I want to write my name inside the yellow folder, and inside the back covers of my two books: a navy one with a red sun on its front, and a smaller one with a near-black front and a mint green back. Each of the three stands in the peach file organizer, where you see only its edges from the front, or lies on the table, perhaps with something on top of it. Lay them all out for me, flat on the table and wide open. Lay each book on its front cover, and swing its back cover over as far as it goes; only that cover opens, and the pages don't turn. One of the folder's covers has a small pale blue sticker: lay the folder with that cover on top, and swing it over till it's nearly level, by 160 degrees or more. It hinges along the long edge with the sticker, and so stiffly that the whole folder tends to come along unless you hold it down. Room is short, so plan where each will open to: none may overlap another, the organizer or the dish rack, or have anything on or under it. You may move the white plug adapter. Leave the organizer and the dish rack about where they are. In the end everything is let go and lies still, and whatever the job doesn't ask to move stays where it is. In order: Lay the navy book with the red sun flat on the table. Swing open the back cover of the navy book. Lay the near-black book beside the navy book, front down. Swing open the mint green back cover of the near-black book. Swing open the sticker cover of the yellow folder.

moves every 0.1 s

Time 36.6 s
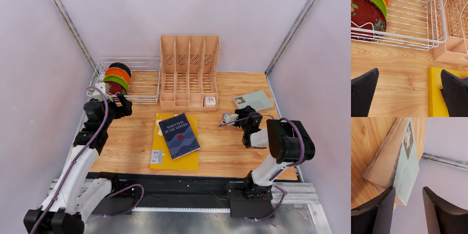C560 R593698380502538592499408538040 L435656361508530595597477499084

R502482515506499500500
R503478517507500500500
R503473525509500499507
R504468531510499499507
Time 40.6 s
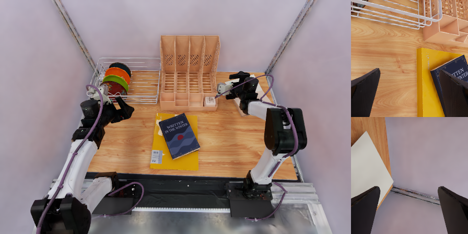C560 R580676413483537591497407537083 L438667359527545585590457495080

R466506458472486505500 L522510488483517479500
R465507454472487506500 L521507488484516479500
R464504452473487507500 L520506488483516479500
R473503461480490506500 L517502489488513483500
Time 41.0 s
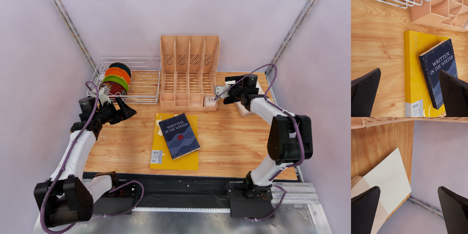C560 R571677403471557577496419558083 L441672357545552573580440494079

R474503460481490506500 L516502489488513483500
R473504458480490507500 L517502488488513483500
R477502464483491506500 L514500491490511485500
R473498462483490507500 L514503490489512485500
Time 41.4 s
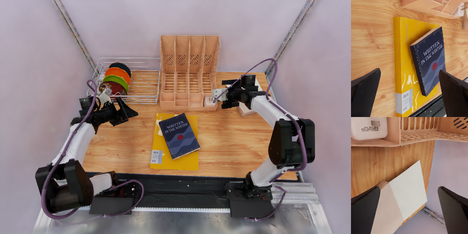C560 R565679394463567564494430571083 L444675355557553562571429495079

R472498459482489507500 L514504489489513483500
R476498464485491506500 L512501491491511486500
R473500460483490507500 L513504489490512484500
R472502457482489508500 L515505487490513483500
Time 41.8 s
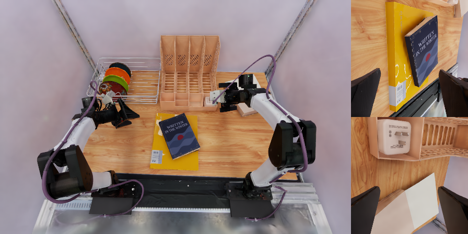C560 R558680386455574550492441580083 L446679354568552551561421498079

R477500464485491507500 L513501490492511485500
R474502461483490508500 L514506488490512483500
R473505458481489508500 L516507485490513481500
R477504464484491507500 L514503488493511484500
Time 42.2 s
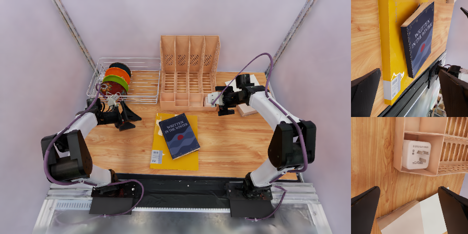C560 R552681378447577536488452587083 L449685351579548539551414503079

R475509460482489507500 L517509483491511483500
R474515457479488507500 L520510480490512481500
R478514463482490506500 L518508482491510483500
R476516460480488507500 L519514481491509485500
